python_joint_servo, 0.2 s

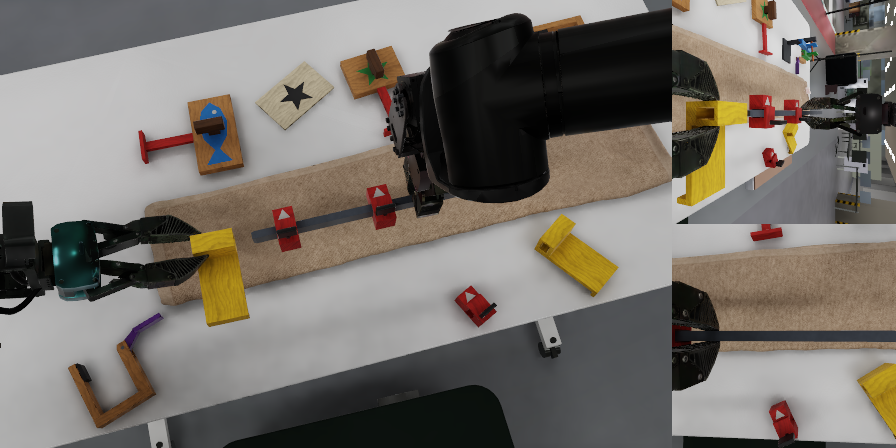R joints -105 -28 115 -105 125 -63 -35, 435 -117 135, 0 0 -100, -100 0 0, 10. L joints -37 52 -56 -69 45 -20 -70, 434 166 129, 0 -95 -32, -100 -1 1, 24. Camera 170 50 856, 33 -8 -94, -23 -97 0
right.servo_j([-1.839, -0.493, 2.000, -1.830, 2.176, -1.105, -0.610])
right.gripper.move(0.010)
left.servo_j([-0.641, 0.901, -0.973, -1.196, 0.778, -0.354, -1.227])
left.gripper.move(0.024)

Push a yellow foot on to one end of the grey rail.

right.gripper.move(0.000)
left.servo_j([-0.636, 0.861, -0.965, -1.147, 0.799, -0.389, -1.250])
left.gripper.move(0.000)
